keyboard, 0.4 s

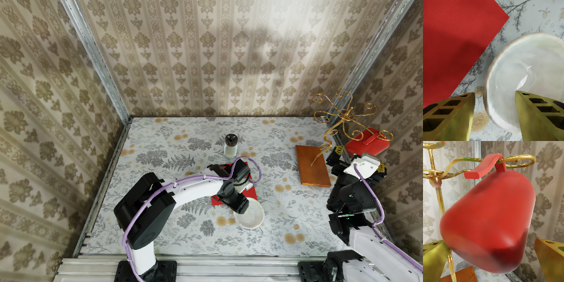R 467 530 364, 58 -17 80, 81 -4 -59, 92. L 90 752 287, 35 94 -3, 71 -28 -65, 42. Camera 811, -1 78 63, 100 1 0

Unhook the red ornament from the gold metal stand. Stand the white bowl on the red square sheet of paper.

R> w1 x9 L> d1 f1 x9
